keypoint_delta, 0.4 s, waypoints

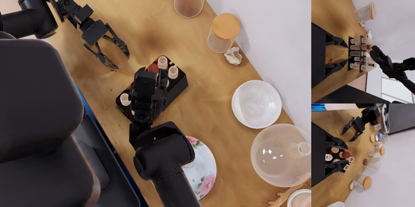R -10 1062 333, 10 57 81, 99 0 -13, 42. L -107 1153 398, 69 27 -67, -70 0 -72, 42. Camera 1203, 0 97 22, 100 0 0

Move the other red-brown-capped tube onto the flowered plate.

R502517519542500494460500505 L500500500503500504496500497
